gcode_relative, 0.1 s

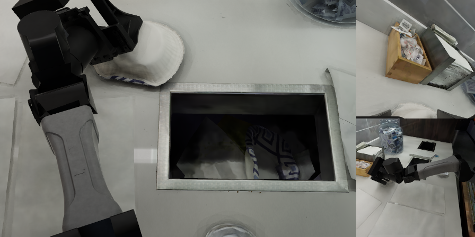R 682 166 33, 94 -26 -23, -9 -82 57, 73. Camera 151 28 754, 45 4 -89, 8 -100 0

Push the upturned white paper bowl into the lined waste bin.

G91 G1 X-1.8 Y-5.4 Z-0.7 A-0.1 B0.5 C0.3 S73.5
